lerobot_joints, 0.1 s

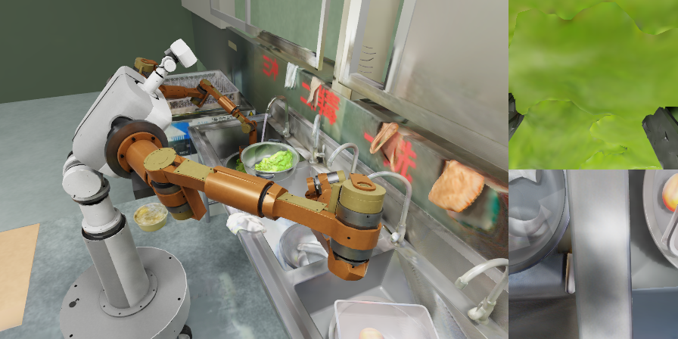R joints 60 19 -28 -116 70 68 70, 442 -469 82, 30 -2 -95, -4 -100 1, 84. L joints -22 43 12 -76 -87 53 -118, 530 375 -183, -5 -13 -99, 94 -34 0, 46. Camera -18 -994 836, 31 76 -56, 93 -38 0
{"right_j1.pos": 60.5, "right_j2.pos": 19.1, "right_j3.pos": -28.2, "right_j4.pos": -115.6, "right_j5.pos": 69.7, "right_j6.pos": 68.2, "right_j7.pos": 69.9, "right_grip.pos": 100, "left_j1.pos": -22.1, "left_j2.pos": 42.9, "left_j3.pos": 12.2, "left_j4.pos": -76.1, "left_j5.pos": -87.0, "left_j6.pos": 53.0, "left_j7.pos": -117.7, "left_grip.pos": 54}

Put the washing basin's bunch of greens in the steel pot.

{"right_j1.pos": 60.5, "right_j2.pos": 19.1, "right_j3.pos": -28.2, "right_j4.pos": -115.6, "right_j5.pos": 69.7, "right_j6.pos": 68.2, "right_j7.pos": 69.9, "right_grip.pos": 99, "left_j1.pos": -22.1, "left_j2.pos": 42.9, "left_j3.pos": 12.2, "left_j4.pos": -76.1, "left_j5.pos": -87.0, "left_j6.pos": 53.0, "left_j7.pos": -117.7, "left_grip.pos": 48}
